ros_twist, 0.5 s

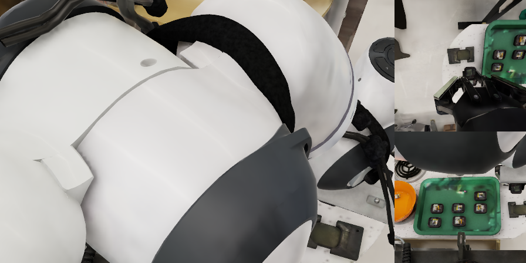R 586 -257 63, -1 2 -100, -3 100 2, 35. Camera 153 -209 954, 44 18 -88, 38 -93 0

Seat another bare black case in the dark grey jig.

twist: {linear: {x: -0.046, y: -0.019, z: -0.001}, angular: {x: -0.01, y: 0.02, z: -1.67}}
gripper: {position: 0.026}
